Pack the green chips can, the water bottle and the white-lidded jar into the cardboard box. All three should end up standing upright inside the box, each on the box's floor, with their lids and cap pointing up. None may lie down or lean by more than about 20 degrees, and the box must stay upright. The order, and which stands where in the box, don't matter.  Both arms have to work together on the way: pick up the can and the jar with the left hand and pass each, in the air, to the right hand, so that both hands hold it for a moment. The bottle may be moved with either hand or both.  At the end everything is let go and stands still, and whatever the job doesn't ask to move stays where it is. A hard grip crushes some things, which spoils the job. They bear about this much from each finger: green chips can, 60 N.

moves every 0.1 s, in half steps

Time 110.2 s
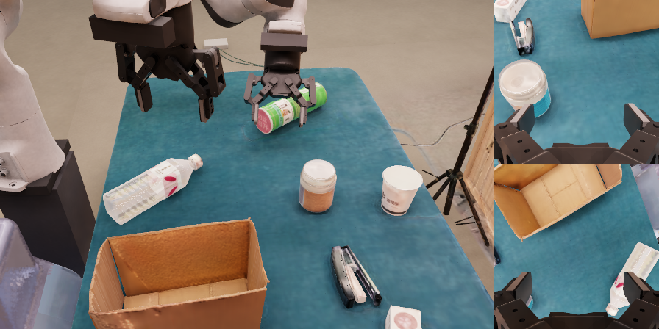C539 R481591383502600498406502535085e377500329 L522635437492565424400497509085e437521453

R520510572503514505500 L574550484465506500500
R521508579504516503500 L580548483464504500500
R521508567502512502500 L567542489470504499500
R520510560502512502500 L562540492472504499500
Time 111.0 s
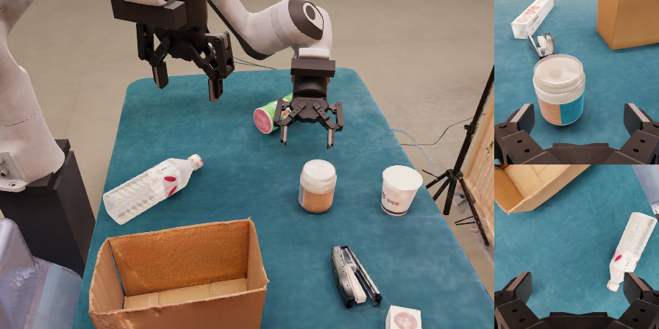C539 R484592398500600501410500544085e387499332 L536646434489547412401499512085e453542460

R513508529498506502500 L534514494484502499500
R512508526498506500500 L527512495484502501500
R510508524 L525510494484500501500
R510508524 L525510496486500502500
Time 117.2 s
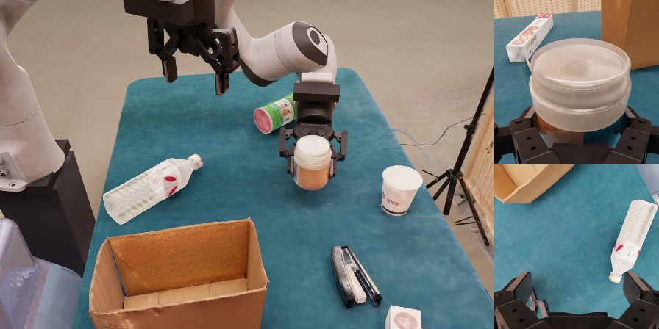C539 R486593403500600500412500547085e393500333 L535646415488538408401502514066e454543457

L388408548499512506490
L378412550499514506490
L365406554499518506490
L358396557499518504490
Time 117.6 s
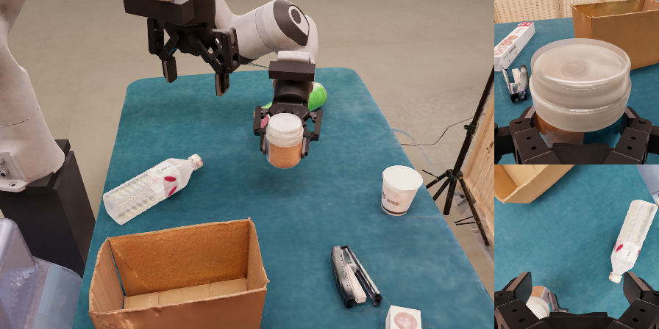C539 R486593403500600500412500547085e393500333 L521638422483538409402501519066e447532459

L391410542497514504490
L400414529497512504490
L402422516499512504490
L399424511499514504490
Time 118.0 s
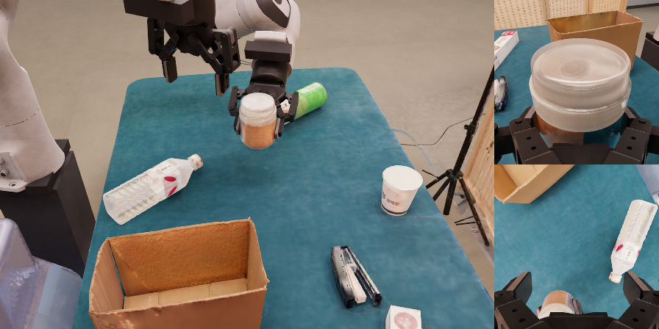C539 R486593403500600500412500547085e393500333 L508630426479538410403501523066e438522459

L398428491499514504490
L399430472499512504490
L404434459499512504490
L415444439500512502490
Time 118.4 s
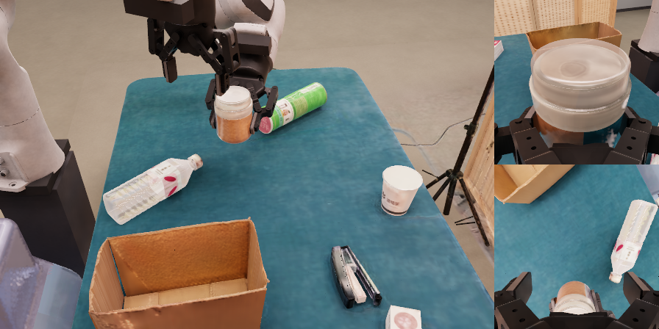C539 R486593403500600500412500547085e393500333 L497624421476537410404501526066e431516457

L428456425502510502490
L442466423502508500490
L461472443
L474472451
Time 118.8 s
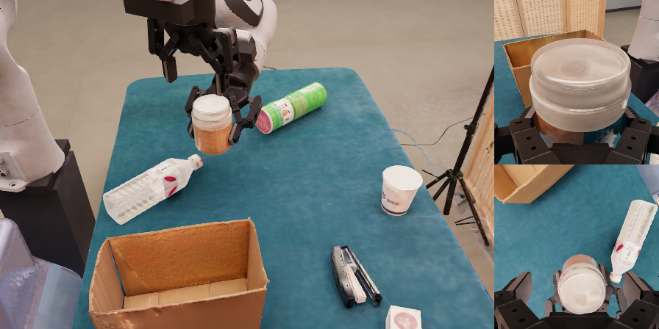C539 R486593403500600500412500547085e393500333 L488622410471537412405500531066e426511453

L482472460
L488472463
L490472466
L491470470
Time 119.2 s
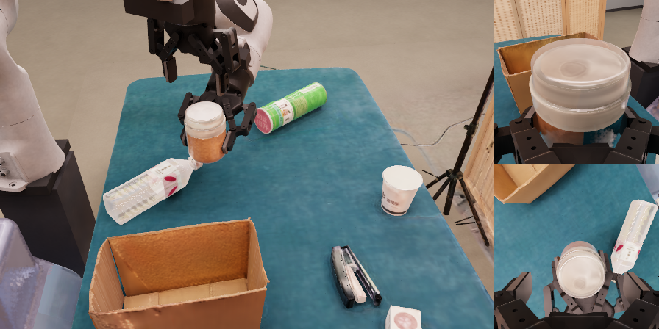C539 R486593403500600500412500547085e393500333 L486623405471538412405500531066e424510451

L492470474500500502490
L496470477
L497470479
L497472479
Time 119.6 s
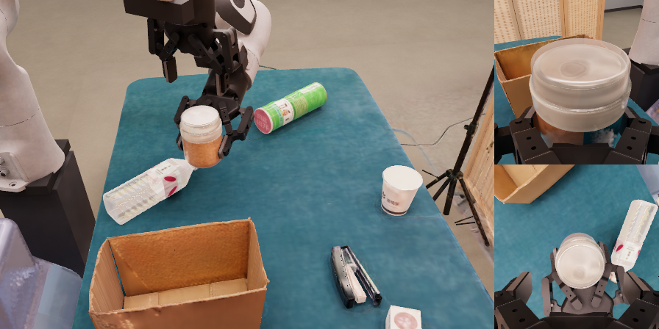C539 R486593403500600500412500547085e393500333 L485622402470537412405501532066e423510450

L497472479
L498470486
L502470490
L503470494
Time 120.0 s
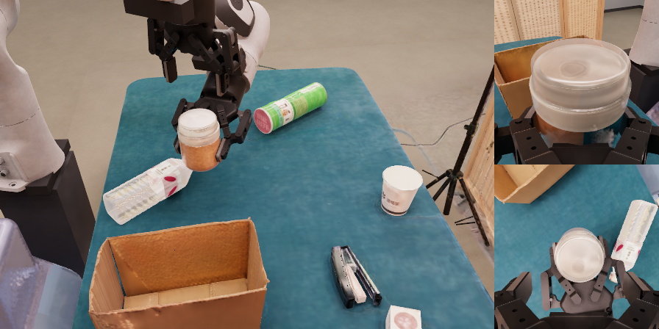C539 R486593403500600500412500547085e393500333 L484623400470538412405501532066e423509450

L505470497
L505470497
L505470497
L502472498
L500478498
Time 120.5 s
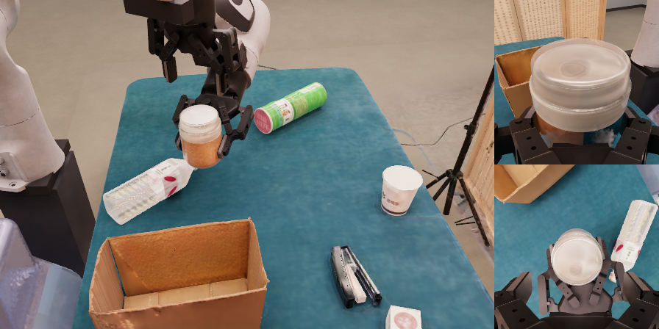C539 R486593403500600500412500547085e393500333 L485620400471538412405501531066e421509449

L498486500
L496494499
L496498501
hold
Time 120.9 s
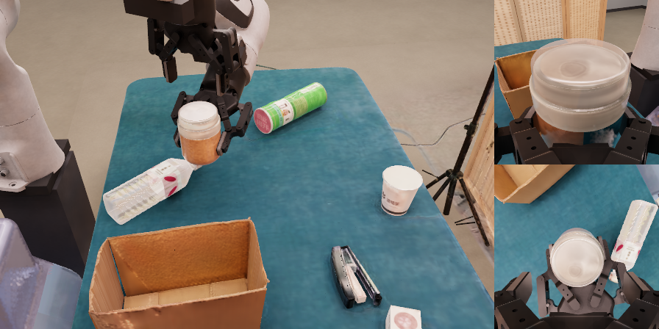C539 R486593403500600500412500547085e393500333 L484619399471538412405500531066e420508449

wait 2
L502502500
L502504498
L502504498
L504504499
L504504501
L504504501
L504504501
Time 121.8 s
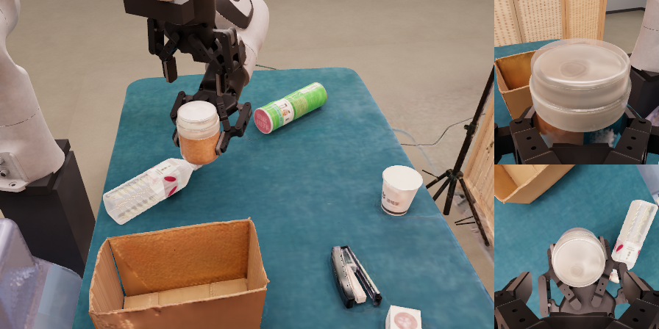C539 R486593403500600500412500547085e393500333 L484619400471537412405499531066e420508449

L504502501
L504500501
L506500501
L506500501
hold
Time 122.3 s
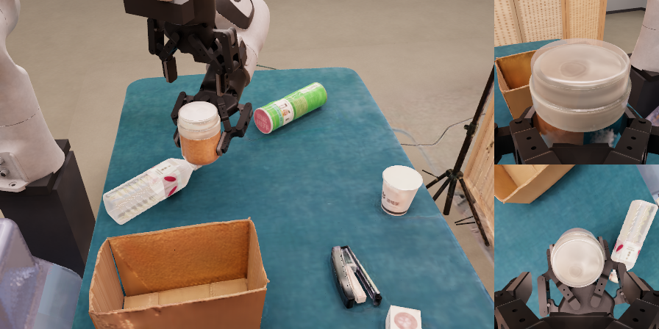C539 R486593403500600500412500547085e393500333 L484619400471537412405499531066e420508449

hold
hold
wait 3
R498526500
R494552497
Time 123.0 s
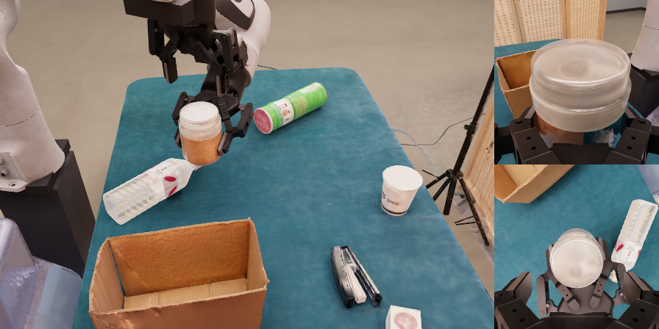C539 R486594403501600500412500547085e393500333 L485619400471537412405500531066e421508449

R494578497
R494594497
R496586497
R500574498
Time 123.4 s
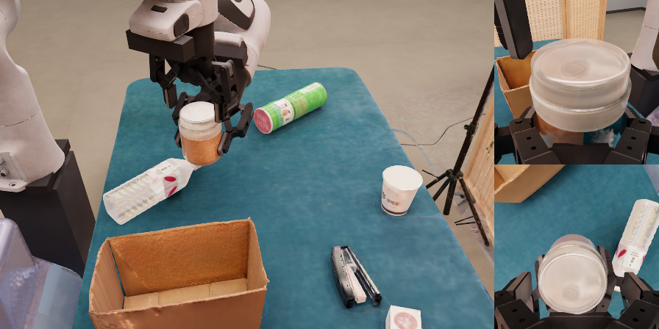C539 R485606403499600501412499547085e396500333 L485619400471537412405500531066e421508449

R502546498
R506522499
R507508497494502497500
R507500497494502497500
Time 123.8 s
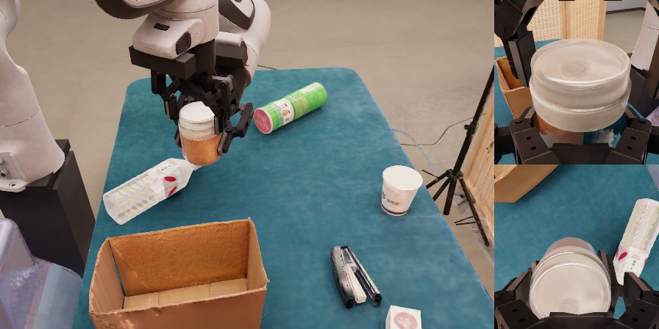C539 R484610403498600502412497547085e399501334 L485619400471537412405500531066e421508449

R507500497494502497460
R507500497494502497460
R506500499494502497460
R500502502496502499460
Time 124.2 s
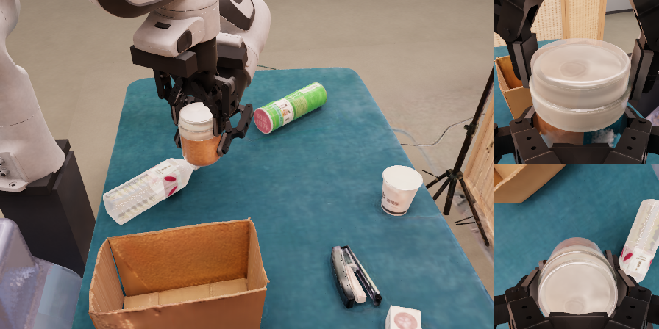C539 R486610402500600500412500547067e399501334 L485619400471537412405500531066e421509449

R497502504498502502460
R497502504500500502460
R497502504500500502460
R497502504
R497502504
R498502502
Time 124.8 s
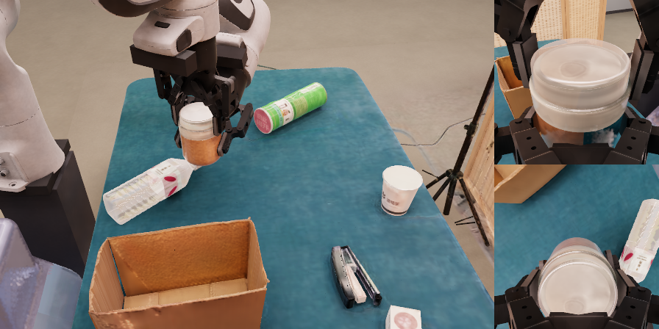C539 R486610403501600500412501547067e399501334 L485619400471537412405500531066e421509449

R498502502 L498496498
R496502501 L498496498
R496502501 L498496498
R496502501 L498496498
R496502501 L498496498
R496502501 L498496498
R496502501 L498496498
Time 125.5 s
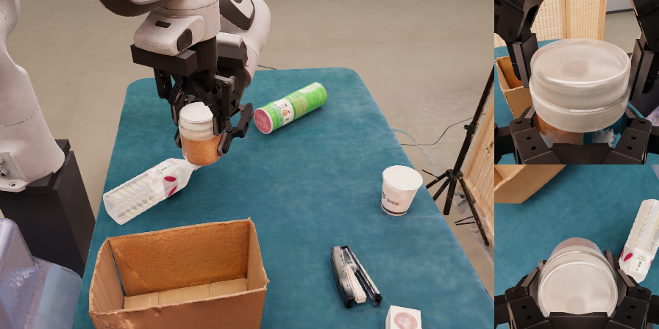C539 R486610403500600500412500547067e399501334 L485619400471537412405500531066e421508449

R496502501 L498496500502500500519
R496502501 L500496500502500500519
R496502501 L509496528502500500519
L518500558502500498513
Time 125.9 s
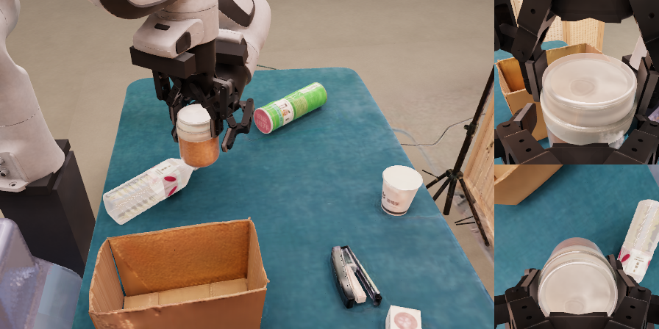C539 R484611404499600499412499548067e400501334 L485617400471537412405500531083e420508450

R507492495 L519510564
R507492485 L526514584502502498500
R506492479500494498490 L530524595507504497500
R505492472500492498490 L533530601509508495500
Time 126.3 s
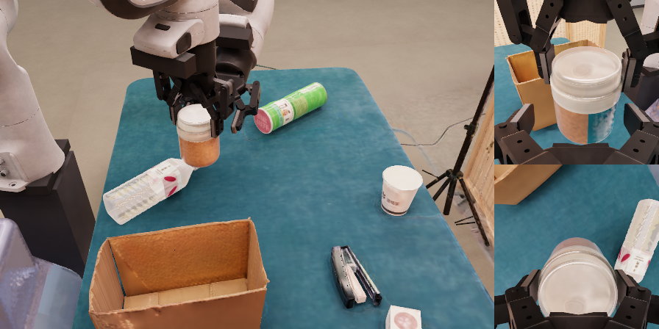C539 R485611403499600499412499548067e400501334 L489615410473539412405501530085e420508452

R502490474500492498490 L527536580507508497500
R500490464501488496490 L531544578511510494500
R500488453501484496490 L535552579518514491500
R498486443501482496490 L539556590522518488500
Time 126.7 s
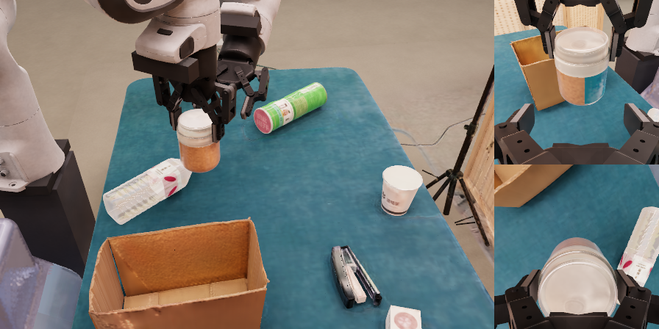C539 R485612400498600498410499544067e399501334 L493615421472545416406502533085e422509454

R496484430503478496490 L548558598527518482500
R494482420503474496490 L553562603530520481500
R491482421505474497490 L551564594528518478500
R488482417505472497490 L551568594528520478500
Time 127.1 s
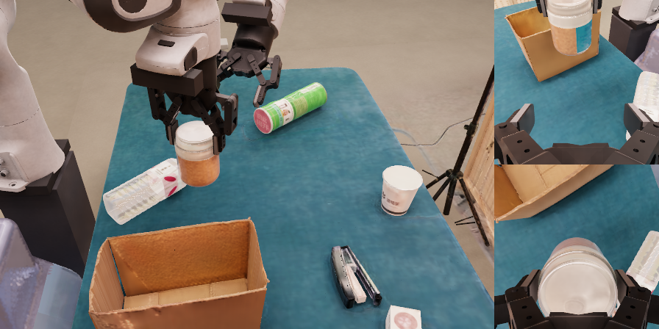C539 R485612391498600498406499534067e395500332 L499617433471559425408504539085e424510455

R486482416505472497490 L552570596530522477500
R487484421505472497490 L549570594528520478500
R486484418505472497490 L552568596528522478500
R486484416505470497490 L552568598530522477500
